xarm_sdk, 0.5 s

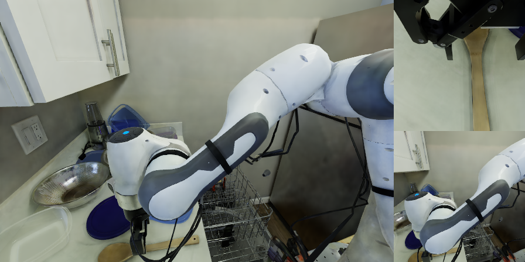R 231 586 59, 2 2 -100, 99 -12 2, 81. Camera -97 523 544, 87 -25 -41, -27 -96 1
arm.set_servo_cartesian([230.8, 586.3, 59.3, 178.9, -1.0, 83.2])
arm.set_gripper_position(783)

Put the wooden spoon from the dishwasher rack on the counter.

arm.set_servo_cartesian([226.5, 580.5, 140.4, 179.9, 0.1, 84.6])
arm.set_gripper_position(849)
